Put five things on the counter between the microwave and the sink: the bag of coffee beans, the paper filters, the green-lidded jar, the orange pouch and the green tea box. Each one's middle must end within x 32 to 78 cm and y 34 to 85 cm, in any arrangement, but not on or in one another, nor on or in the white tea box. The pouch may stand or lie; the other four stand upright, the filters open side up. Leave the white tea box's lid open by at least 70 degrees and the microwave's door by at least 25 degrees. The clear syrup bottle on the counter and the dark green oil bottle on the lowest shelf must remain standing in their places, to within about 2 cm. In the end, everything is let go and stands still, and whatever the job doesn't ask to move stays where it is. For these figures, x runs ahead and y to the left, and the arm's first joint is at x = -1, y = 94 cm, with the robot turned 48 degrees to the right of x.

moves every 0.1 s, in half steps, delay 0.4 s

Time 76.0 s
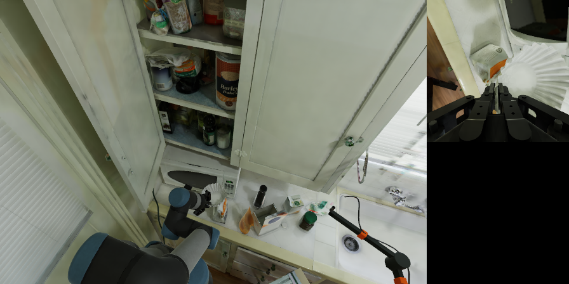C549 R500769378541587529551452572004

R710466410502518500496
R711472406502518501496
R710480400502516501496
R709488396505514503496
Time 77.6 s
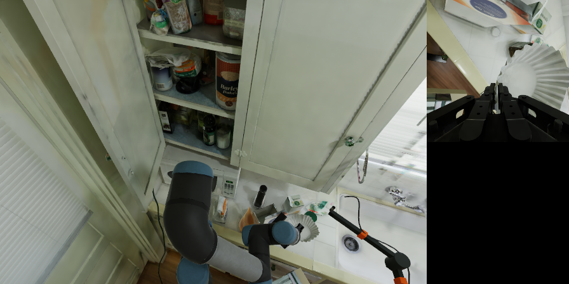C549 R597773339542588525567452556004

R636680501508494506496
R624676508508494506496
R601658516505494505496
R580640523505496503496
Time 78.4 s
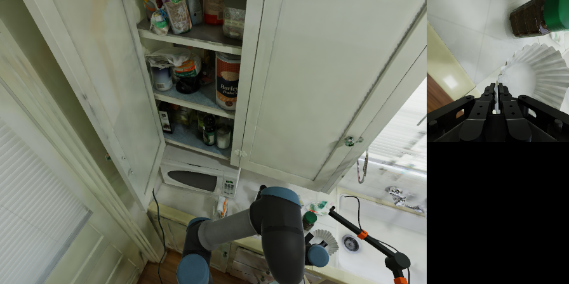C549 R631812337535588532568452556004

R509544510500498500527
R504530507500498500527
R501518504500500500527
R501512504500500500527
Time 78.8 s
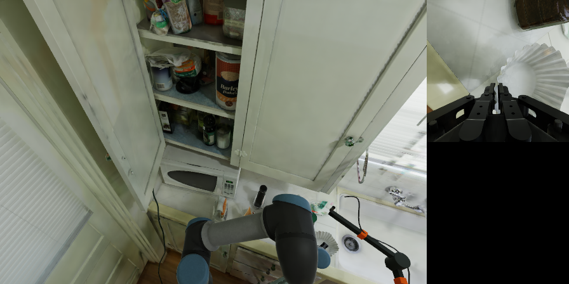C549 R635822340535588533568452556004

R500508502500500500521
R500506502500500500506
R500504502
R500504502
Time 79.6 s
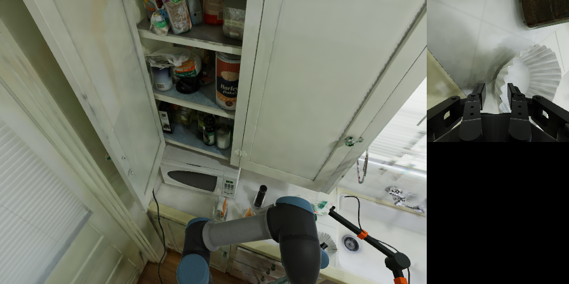C549 R636827341535588533568452556031

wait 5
R495486495
R489472490
R476440479
R465412468
R445380460500508502500
R425358457501514504500
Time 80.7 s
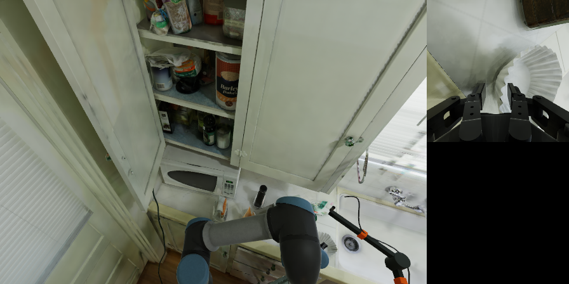C549 R636827341535588533568452556032

R399344466501524504500
R378338473501532506500
R355346491501536506511
R340354505502538508511
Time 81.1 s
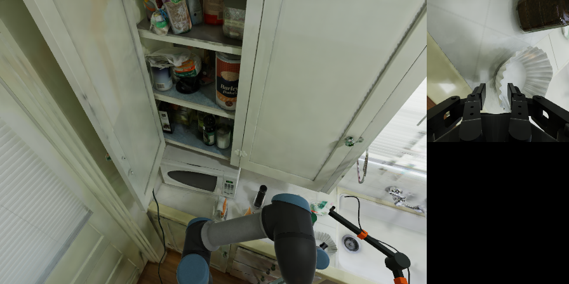C549 R631816337535588533569452555032

R328370523502538508519
R318384538504536507519
R311398552504536507519
R307410561505536505514
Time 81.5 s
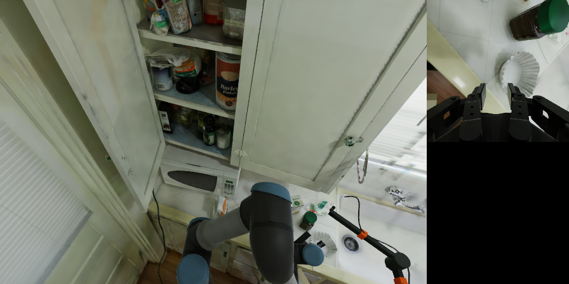C549 R616797335537589529576454545032

R304422572505536505513
R303432576505536505509
R302442583507534504506
R301450587508534506500
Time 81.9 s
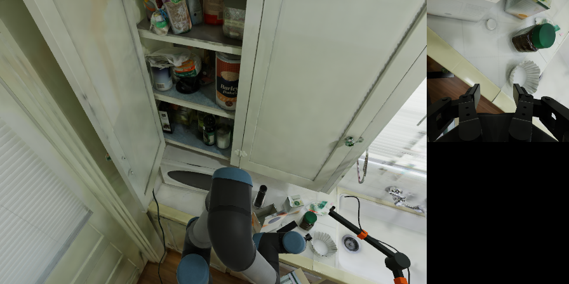C549 R595783340538589524584456532051

R301464593510534506500
R301474595512532505500
R302486597514530505500
R300494600515530502500
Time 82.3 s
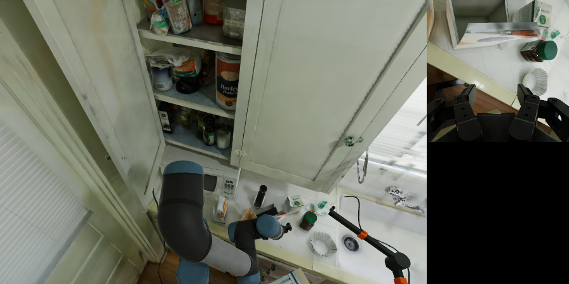C549 R571775349539590520589457518060

R300502600515528502500
R301508602517526502500
R303512601519524501500
R305516601519524501500
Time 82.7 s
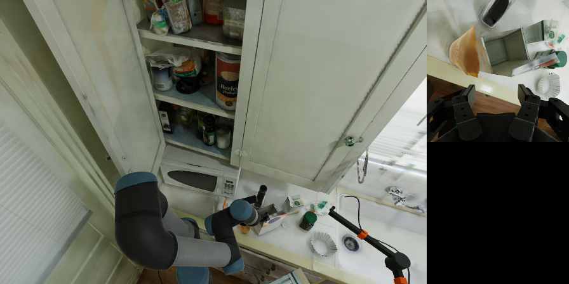C549 R548772362540590519591459504060

R319520593518522499500
R336520587516520500500
R369516570514514499500
R396514555512512499500
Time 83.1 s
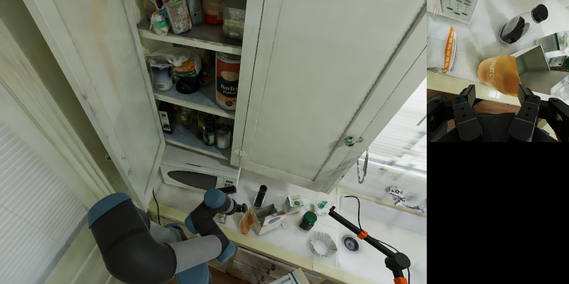C549 R524773374541589521591460491060

R431508538508508500500
R458504523504504499500
R479502514
R489500507
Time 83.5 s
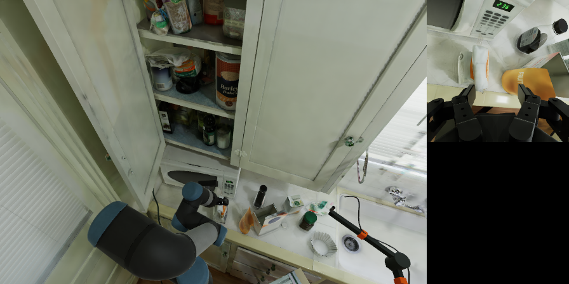C549 R505775384543587523590461482060

R495500503
hold
hold
hold
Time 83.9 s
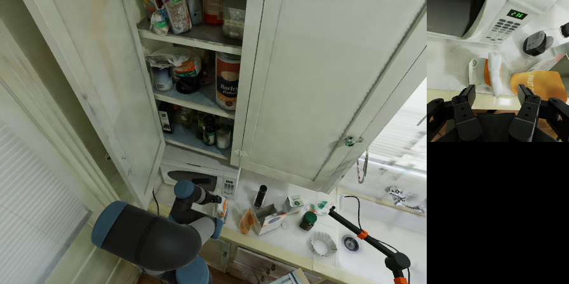C549 R500776387544587524590461479060

hold
hold
R509516504
R517530508
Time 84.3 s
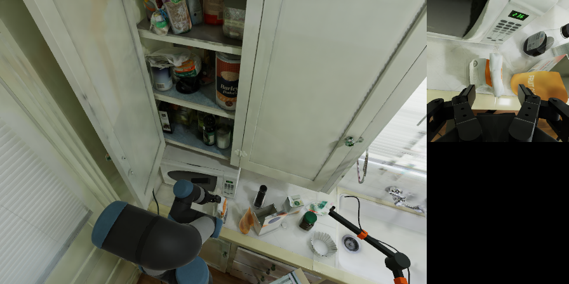C549 R500776387544587524590461479060

R529554517500498500500
R539574523
R543580524500496502500
R543582522
R540578519
R537576517
R535568516
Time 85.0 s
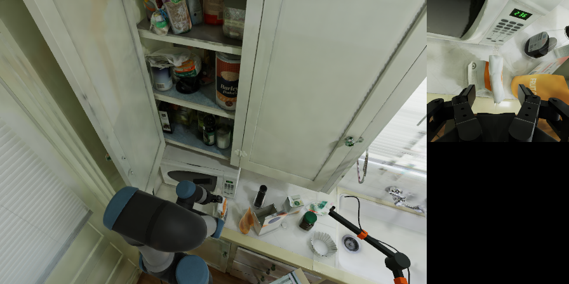C549 R503782390544587525590461480060

R533562515
R523546511500500500460
R516530506502500500460
R509516504502500500460
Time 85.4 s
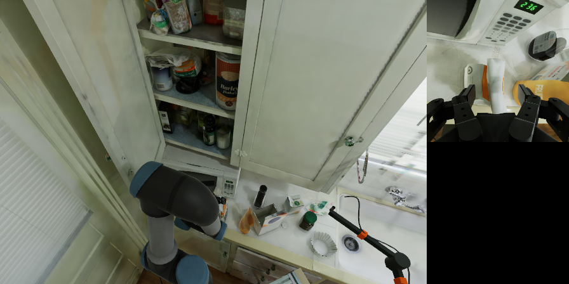C549 R508792392543587525590461481060

R507508502
R504504501500502500460
R504502499500502500464
R502502500500502500477
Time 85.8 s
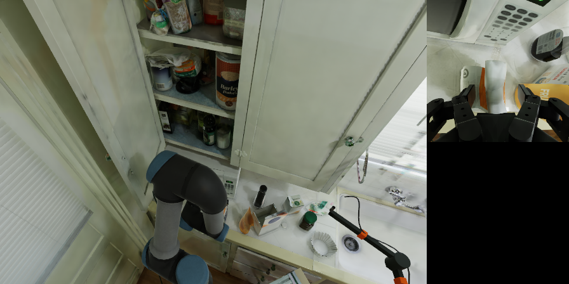C549 R511797393543587525590461481051

R502500500500500500479
R501500498500500500480
R500500498500500500481
hold
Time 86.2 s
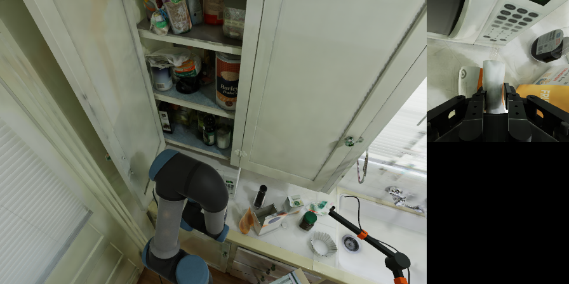C549 R511797394543587526590461481020

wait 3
R498486492
R495470487
R493456481
R492444477
R494454483
R497466488
R499478494
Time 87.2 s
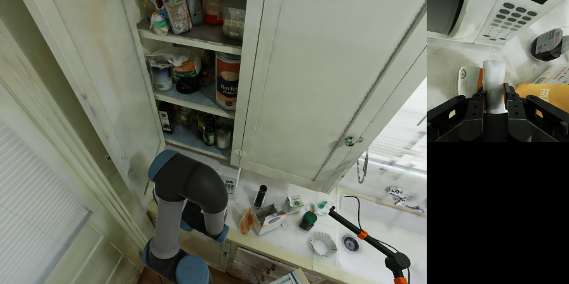C549 R511796393543587525590461481019

R500486498
R500492500
R500494502
R500496502
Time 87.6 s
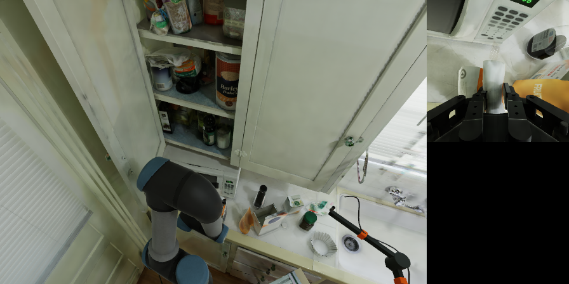C549 R510791390543587525590461481019

hold
hold
hold
hold
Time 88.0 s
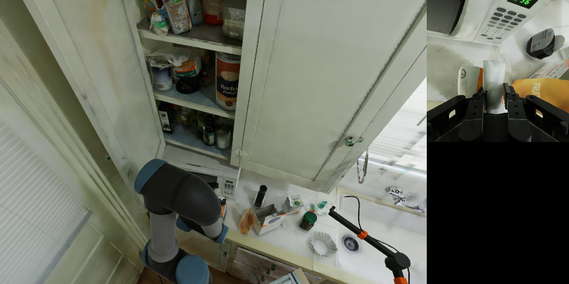C549 R510790390543587525590461481019

R501490487496500501490
R500480475494502501490
R499460447488502503490
R498442420483504504490
R503420390476504504490
R508402366470504505490
R519388347468504506490
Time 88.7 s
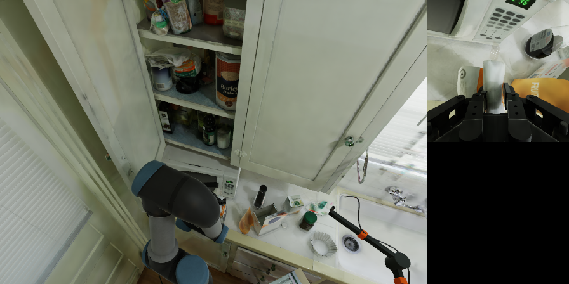C549 R510788389543587524590461481019

R529380336467504506490
R548376331467504506490
R565374331468502504490
R592378343472500505490
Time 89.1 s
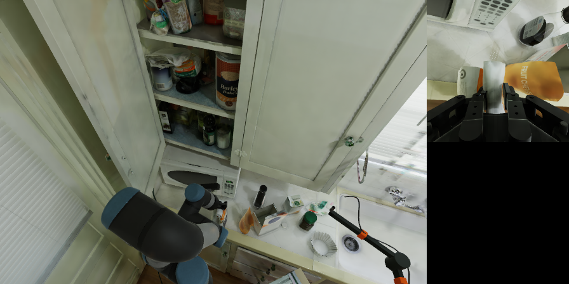C549 R511778376541590515591461484019

R616384353478498503490
R644398375486496501490
R667410394492494500490
R690428419498490500490
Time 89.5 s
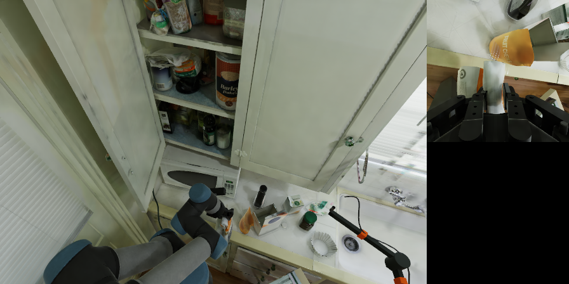C549 R518763356540592502591461488019

R707444436504488499490
R718472456510486500490
R725496468514486499490
R723532483518484499490
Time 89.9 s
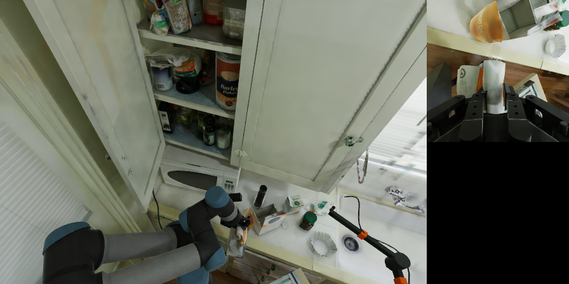C549 R535751342539592497592461492018

R719560494522484499490
R705592510526482498490
R693618520529482499490
R675642530531482499490
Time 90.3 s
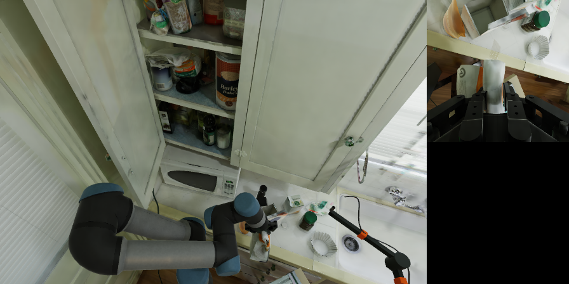C549 R561748337539592503592461496018

R660658538533482500490
R637666544531486499490
R619668548529488499490
R594652546520490499490
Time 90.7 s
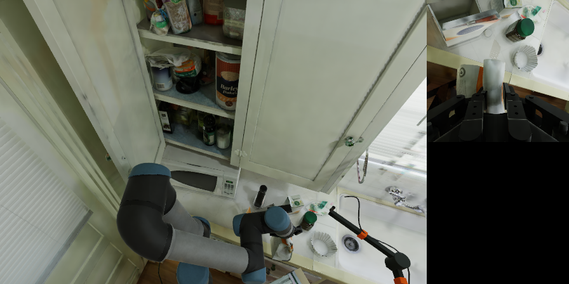C549 R585759339538591516592461498018

R575636543515494500490
R554614536508496500490
R538598530
R524578523
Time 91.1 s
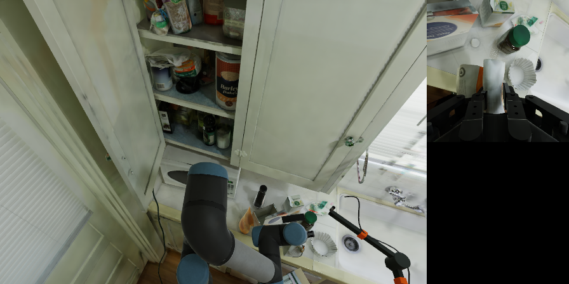C549 R602778344538588530592461499018

R514564515
R507544511500500502540
R504530507500500502540
R501518504500500502540
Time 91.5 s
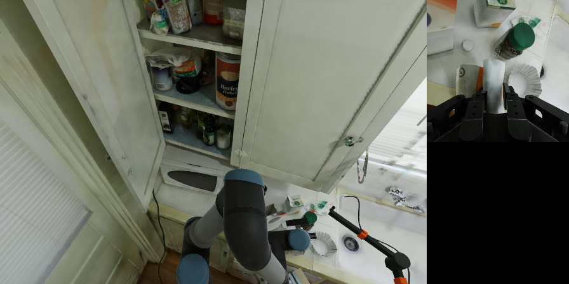C549 R608791348537587533592461499018

R501510504500500502540
R500508502500500500540
R500506502500500500534
R499506502500500500519
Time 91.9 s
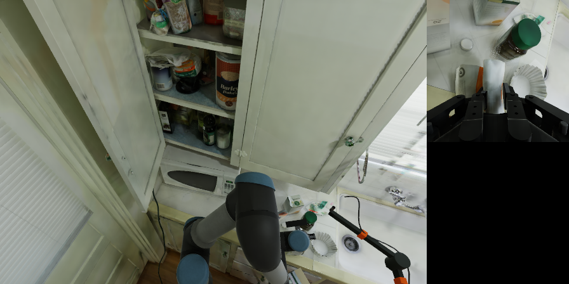C549 R609795349537587533592461499019

R499504502500500500512
R498502500500500500511
R498500500500500500505
hold
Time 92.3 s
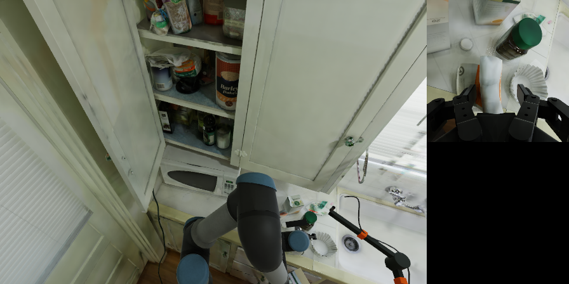C549 R609796349537587533592461499058

hold
hold
hold
hold
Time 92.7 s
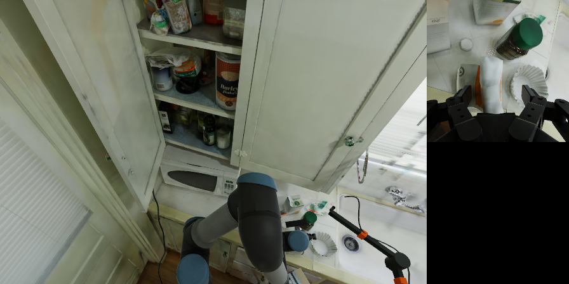C549 R609796349537587534592461499070

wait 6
R497486495
R489472488
R475438475500500502500
R462410464
R452394458500506508500
R448388457501508514500
R429394479503514520495
R410404502504518524495
R378418541504520524487
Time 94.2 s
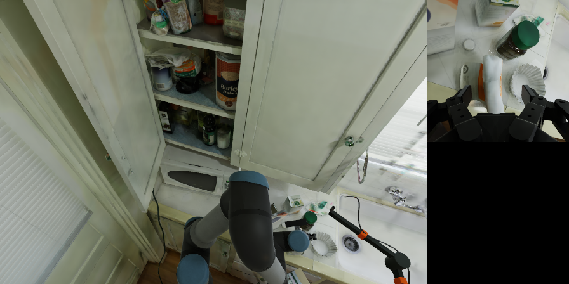C549 R607790347537587534592461499070

R353430572506522523487
R331448600506524523484
R319462616507524521487
R311478624509524518489
